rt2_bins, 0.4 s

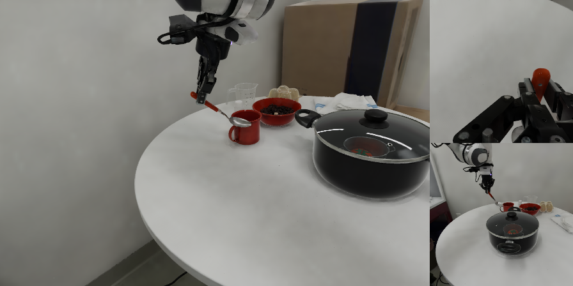R 774 170 179, 23 24 -94, 95 -27 17, 16. Camera 141 382 418, 82 -31 -49, -39 -92 -7

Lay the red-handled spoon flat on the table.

0 98 152 109 95 132 143 255
